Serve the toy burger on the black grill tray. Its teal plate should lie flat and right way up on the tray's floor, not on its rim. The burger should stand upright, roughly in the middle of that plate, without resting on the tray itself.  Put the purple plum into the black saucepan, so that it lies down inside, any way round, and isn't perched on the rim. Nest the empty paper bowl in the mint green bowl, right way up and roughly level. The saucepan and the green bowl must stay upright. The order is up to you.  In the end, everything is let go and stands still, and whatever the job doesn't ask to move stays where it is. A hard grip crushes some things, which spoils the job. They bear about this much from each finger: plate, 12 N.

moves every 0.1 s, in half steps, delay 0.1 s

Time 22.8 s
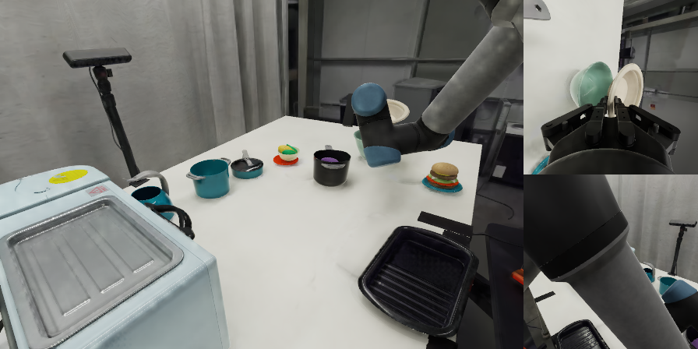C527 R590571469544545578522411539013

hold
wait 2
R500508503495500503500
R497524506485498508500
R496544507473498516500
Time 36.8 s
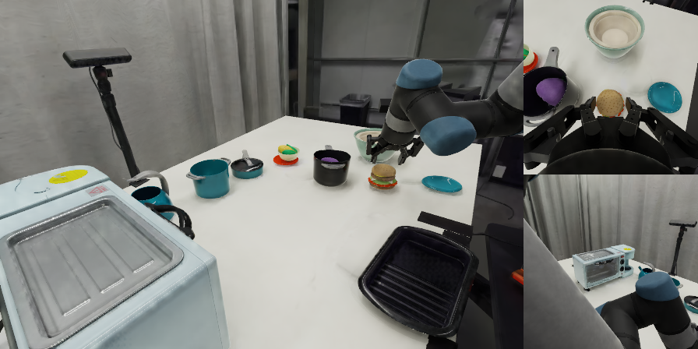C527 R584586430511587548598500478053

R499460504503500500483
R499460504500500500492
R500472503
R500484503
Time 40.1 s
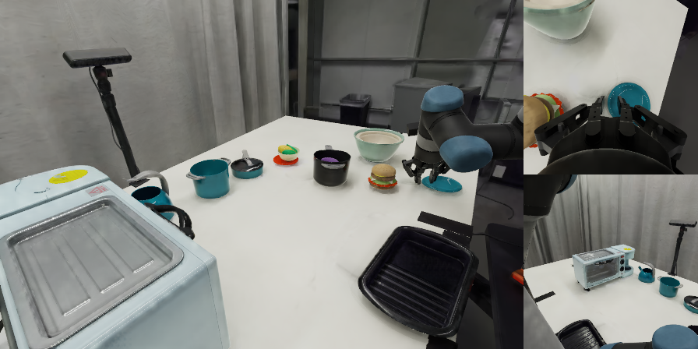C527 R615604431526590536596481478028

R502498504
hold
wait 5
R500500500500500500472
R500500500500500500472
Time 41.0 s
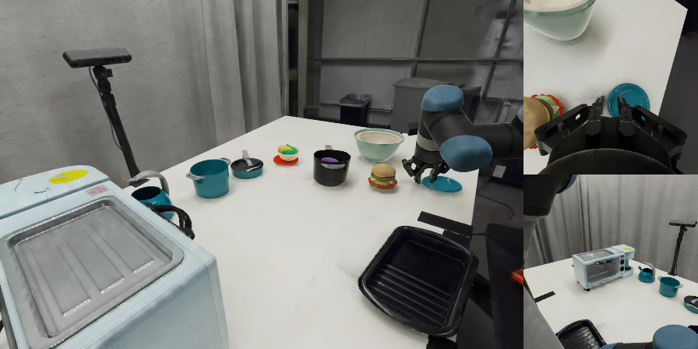C527 R615604431526590536596481478027

R500500500500500500474
R500500500500500500483
R500500500500500500483
R500500500500500500483
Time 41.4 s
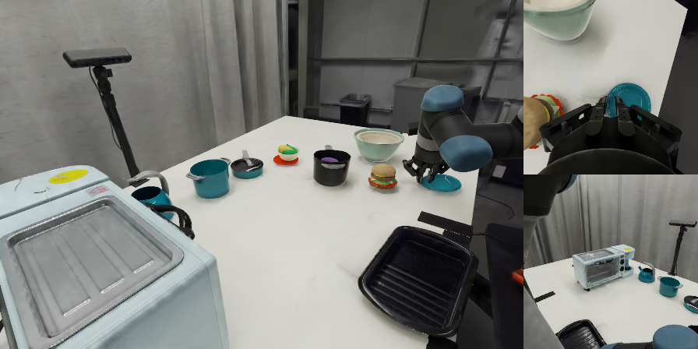C527 R615604431526590536596481478017

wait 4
R500488500
R500476500
R500476500
R500474500
R500470500
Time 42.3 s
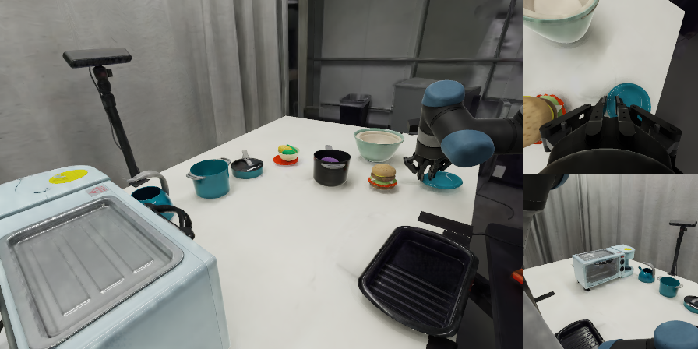C527 R615601431526590536596481478017

R501472501
R500484503
R500494503
R499494501
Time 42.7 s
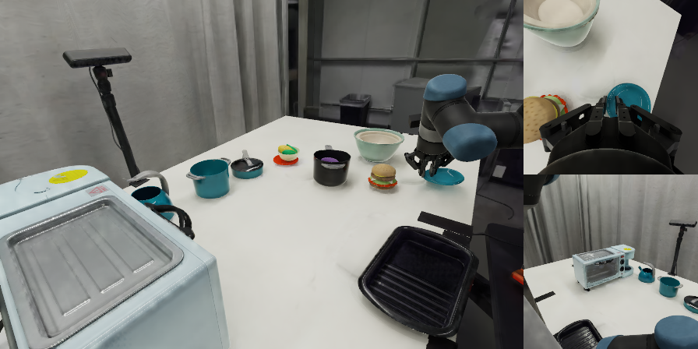C527 R615598431526590536596481478017

R500496500
R499496501
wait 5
R482496490500496500490
R437490460500486500490
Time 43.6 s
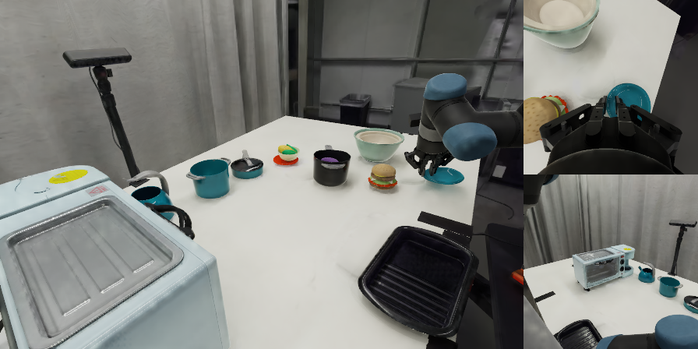C527 R615597431526590536596481478017

R375480415500474500490
R325472365500460500490
R303468318500450500490
R309470278500442500490
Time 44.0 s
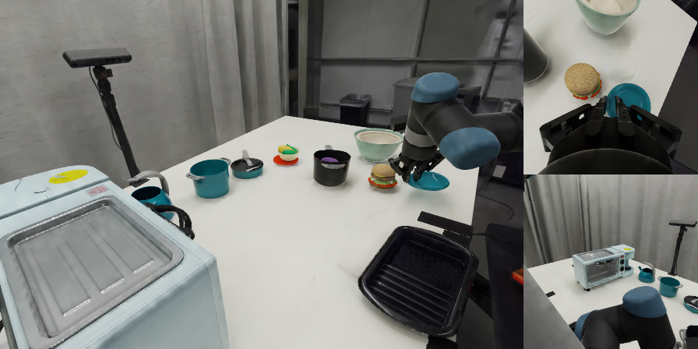C527 R592594414519590540598481496017

R332474250500440500490
R371482242500440500490
R411488254500444500490
R448494285500450500490
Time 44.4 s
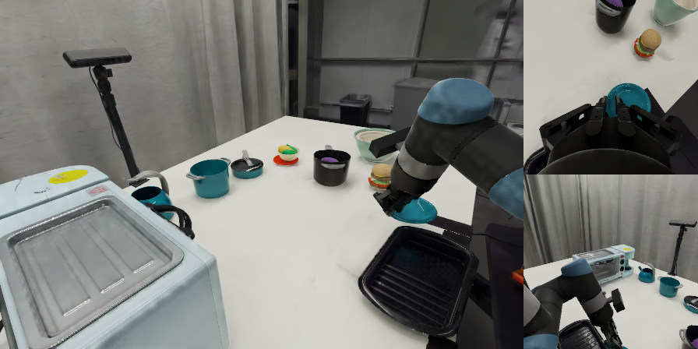C527 R564590370504590544593481531017

R475498330500460500490
R491502393500476500490
R497502452500490500490
R499500489
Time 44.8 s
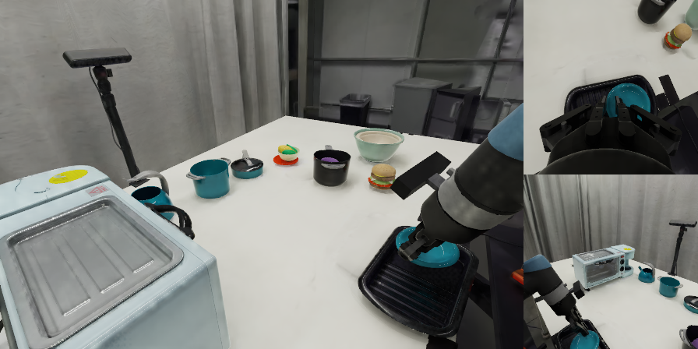C527 R559589342494590544584481551017

hold
hold
hold
hold
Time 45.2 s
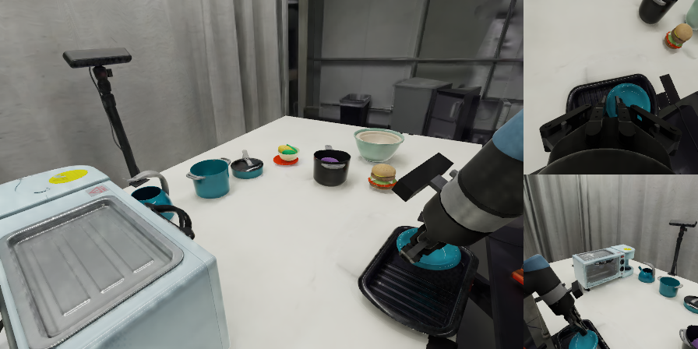C527 R559589341493590544584481551016

R500508503499502501490
R497528506497512503490
R496550510496522507490
R499566510495530509490
R500564508495528509490
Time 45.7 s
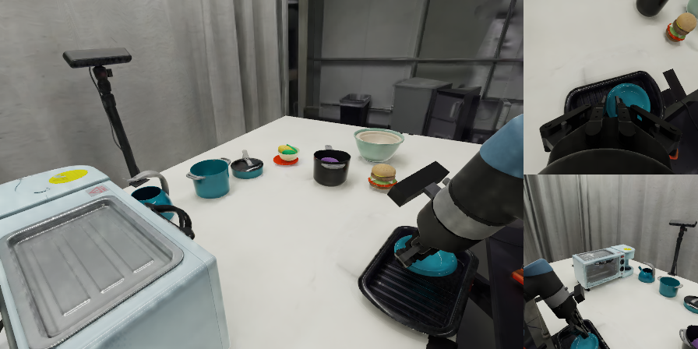C527 R558594343494590543588484544016

R502550504496520504490
R501526501499510501490
R501508501
hold
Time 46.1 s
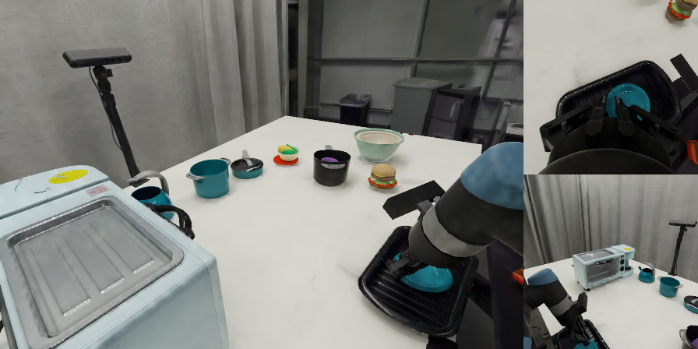C527 R559602343496591542593488535016

hold
hold
R499500501500500500514
R500500500500500500513
R500500500500500500513
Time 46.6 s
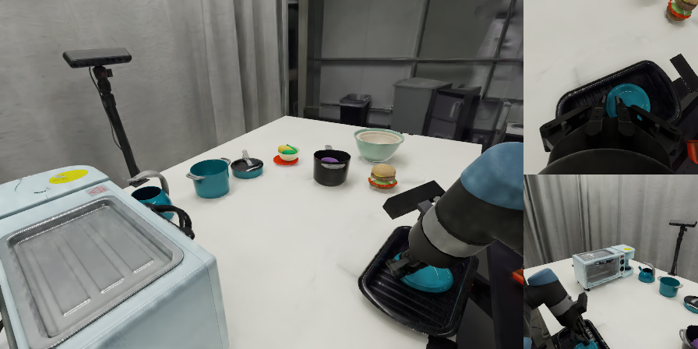C527 R559602343497591542593488535020

R500500500500500500505
hold
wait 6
R500488500
R500476500
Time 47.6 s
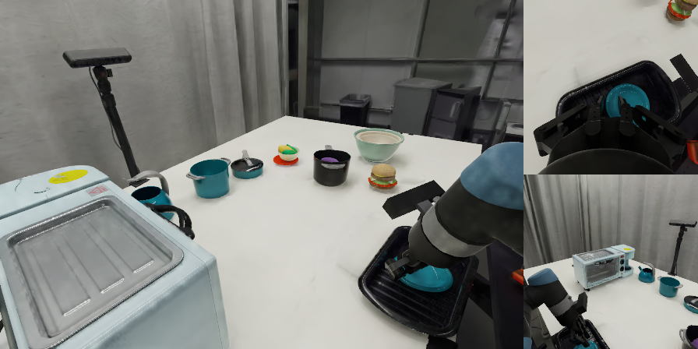C527 R559602343497591542593488535029

R500466500
R499474501
R499474501501500501540
R499470501501500501540
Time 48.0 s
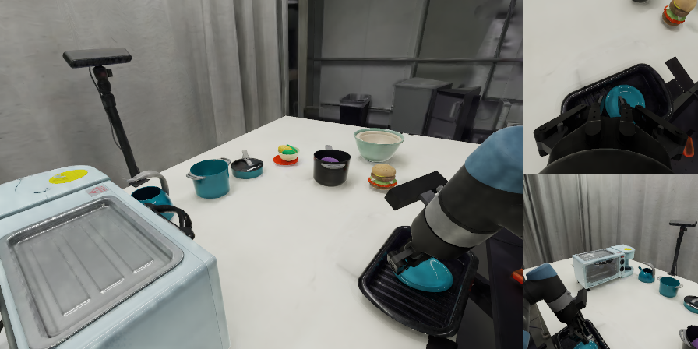C527 R559597343497591542593487535030

R499468501501500501540
R499480501500500500540
R499492501500500500528
R499498501500500500516
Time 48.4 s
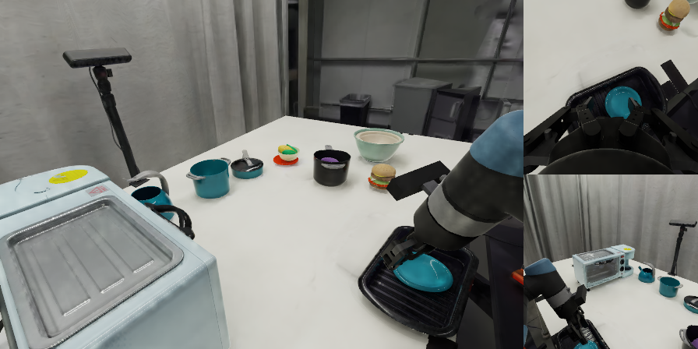C527 R559593343497591542593488535075

hold
hold
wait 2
R498498511499504501500
R490500544495514503500
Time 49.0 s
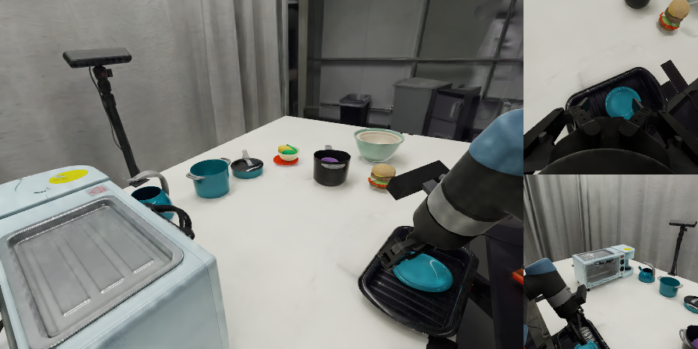C527 R559593343497591542593488534085

R482502592489528503500
R482502640485542505500
R494498680481552507500
R516492707478560510500
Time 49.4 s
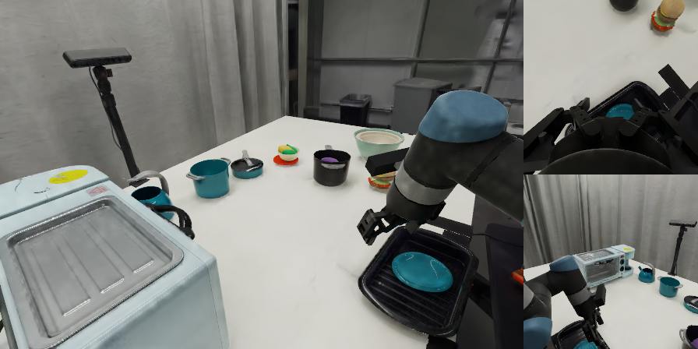C527 R556593361501593536598492517085

R539486723477566511500
R566480723477568511500
R588474710477566511500
R604470687479562511500
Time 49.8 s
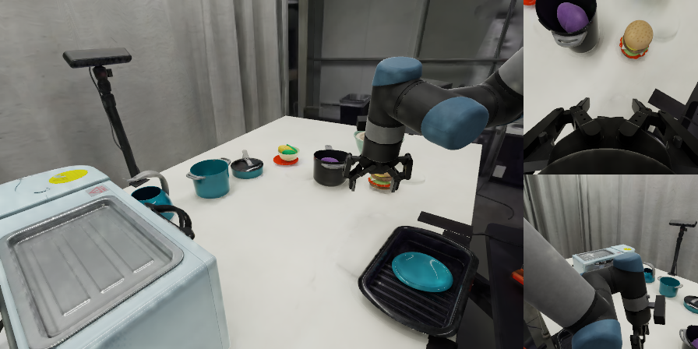C527 R563589401507598521598498478085

R606472654482554511500
R591478614486542509500
R560486567490526505500
R528496528495512503500
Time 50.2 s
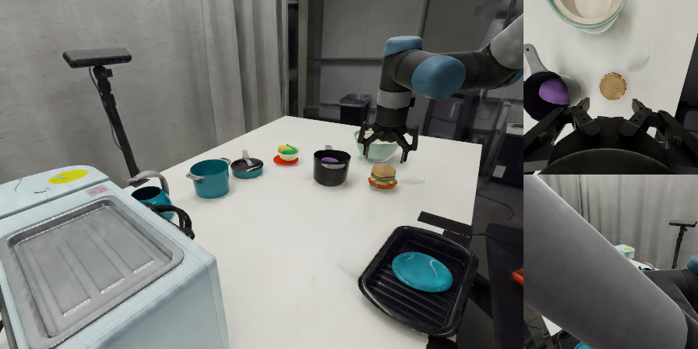C527 R581584427505599509586500449085

R509504505
R501506499
R501506499
R501506499
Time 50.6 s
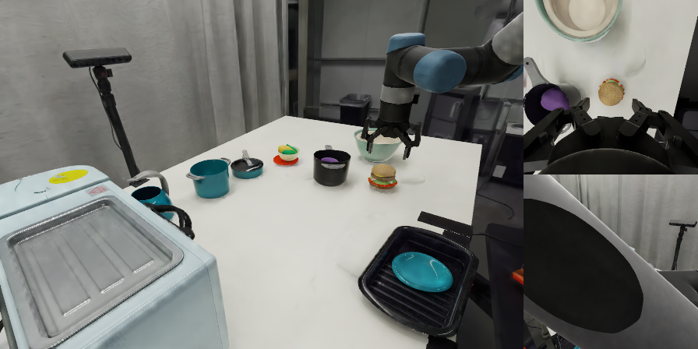C527 R583583430504600508584500446085

R501506499
R501504499
R500504500
R500502500
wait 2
